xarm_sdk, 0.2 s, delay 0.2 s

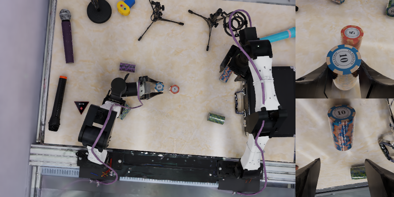R 408 -216 82, -9 3 -100, -45 -89 1, 66. L 329 71 65, 17 -98 -8, -99 -17 2, 39. Camera 217 116 1281, 5 0 -100, 7 -100 0
right.set_servo_cartesian([408.2, -216.1, 82.0, 179.5, 5.4, -27.1])
right.set_gripper_position(626)
left.set_servo_cartesian([328.9, 71.1, 65.1, 162.1, -85.4, -62.3])
left.set_gripper_position(365)

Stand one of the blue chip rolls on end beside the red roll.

right.set_servo_cartesian([416.1, -218.6, 54.9, 179.6, 5.1, -26.7])
right.set_gripper_position(620)
left.set_servo_cartesian([329.6, 59.7, 55.6, 168.9, -86.0, -68.6])
left.set_gripper_position(260)
